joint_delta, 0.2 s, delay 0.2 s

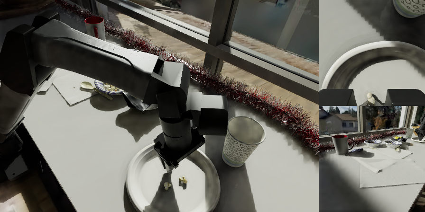R joints -53 130 116 -67 -10 -45, 269 -362 21, 24 -2 -97, -14 -99 -2, 10. Camera 58 -543 476, 51 53 -67, 74 -67 3

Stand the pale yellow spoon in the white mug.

R500503509494500500519
